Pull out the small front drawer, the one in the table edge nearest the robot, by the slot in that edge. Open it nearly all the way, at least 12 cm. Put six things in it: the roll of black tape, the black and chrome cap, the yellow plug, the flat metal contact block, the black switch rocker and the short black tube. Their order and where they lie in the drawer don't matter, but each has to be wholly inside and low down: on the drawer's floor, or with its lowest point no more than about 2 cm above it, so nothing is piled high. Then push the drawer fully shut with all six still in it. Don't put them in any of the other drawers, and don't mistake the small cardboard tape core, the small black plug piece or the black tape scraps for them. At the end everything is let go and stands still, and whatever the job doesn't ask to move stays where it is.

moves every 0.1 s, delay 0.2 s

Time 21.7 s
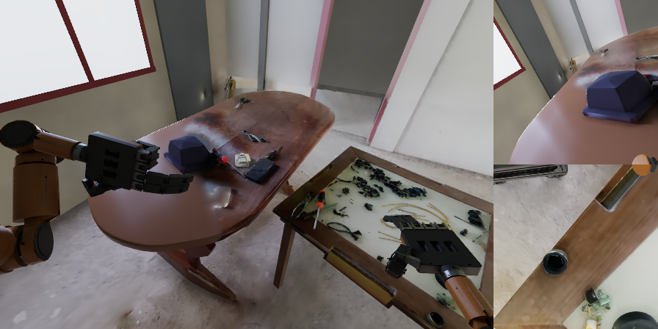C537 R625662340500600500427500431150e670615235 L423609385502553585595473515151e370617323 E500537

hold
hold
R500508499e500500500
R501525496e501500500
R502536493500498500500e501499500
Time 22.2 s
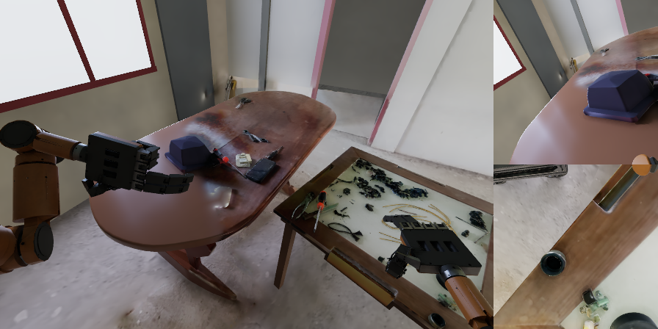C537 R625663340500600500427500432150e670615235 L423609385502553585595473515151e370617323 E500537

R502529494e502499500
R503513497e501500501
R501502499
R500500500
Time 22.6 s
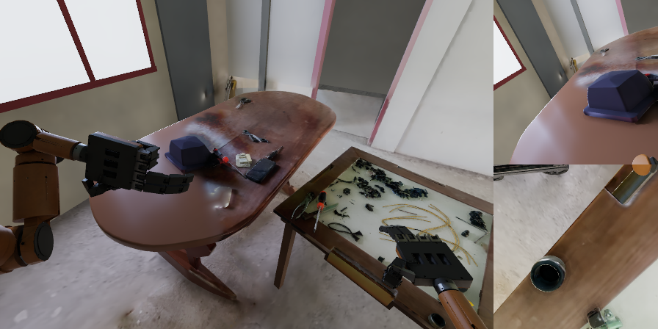C537 R625674338500600500428500430150e670615235 L423608385502553585595473515151e370617323 E500537

hold
hold
R500502500
R500503500
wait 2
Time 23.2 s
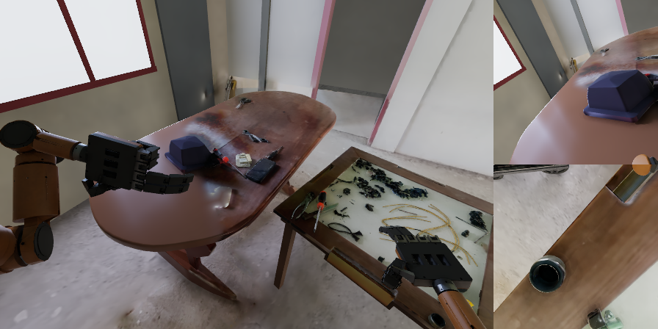C537 R625675338500600500428500430150e670615235 L423608385502553585595473515151e370617323 E500537

R500501500
R500502500
R500502500
R500502500
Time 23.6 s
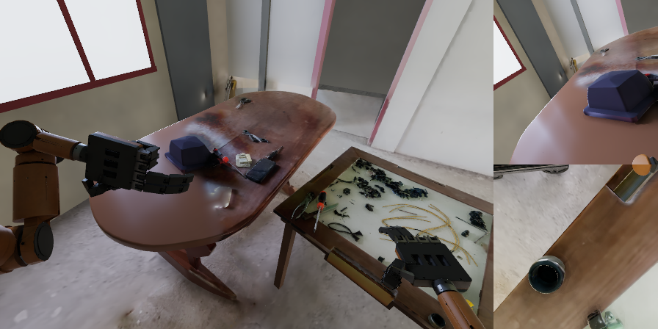C537 R626676338500600500428500430150e670615235 L423608385502553585595473515151e370617323 E500537

R500502500
R500502500
R500502500
R500502500
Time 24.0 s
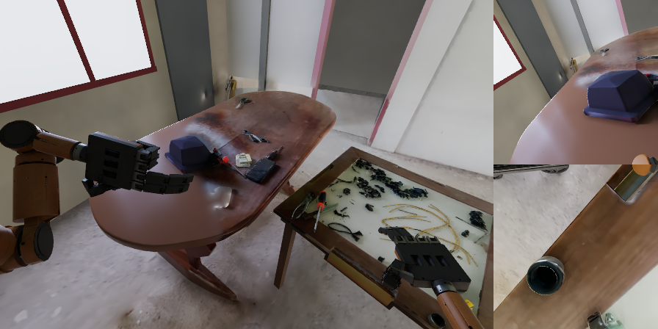C537 R626676338500600500428500430150e670615235 L423608385502553585595473515151e370617323 E500537

R500502500
R500502500
R500502500
R500502500
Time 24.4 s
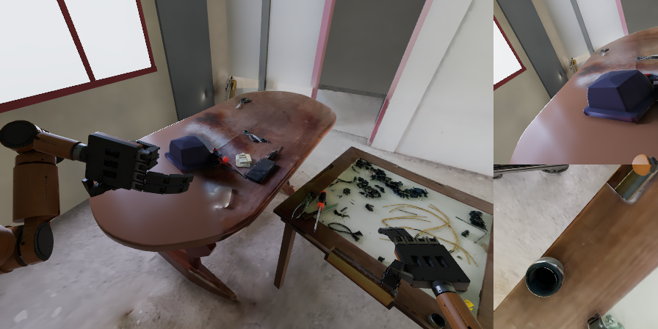C537 R626677338500600500428500430150e670616236 L423608385502553585595473515151e370617323 E500537

R500502500
R500502500
R500503500
R500503500
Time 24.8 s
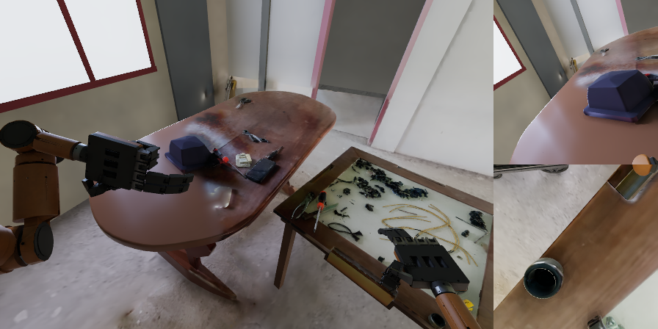C537 R626678338500600500428500430150e670616236 L423608385502553585595473515151e370617323 E500537

R500500500
R500500500
hold
hold
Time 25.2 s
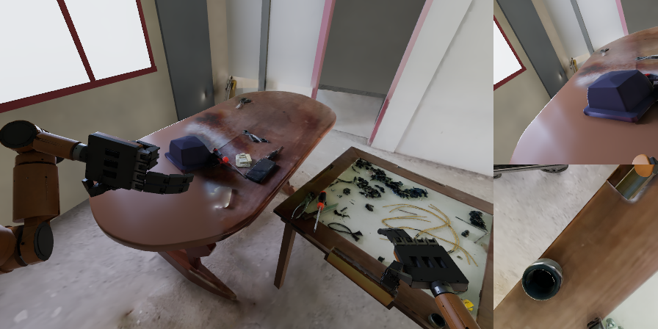C537 R626678338500600500428500430150e669616236 L423608385502553585595473515151e370617323 E500537

hold
R498500499
R497500498
R494500496
R492500493
R491500491
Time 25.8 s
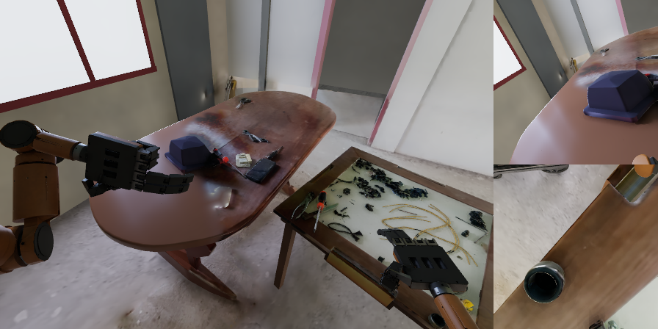C537 R624678337500600500428500430150e669616235 L423608385502553585595473515151e370617323 E500537

R490501490
R490501490
R492500492
R492500492
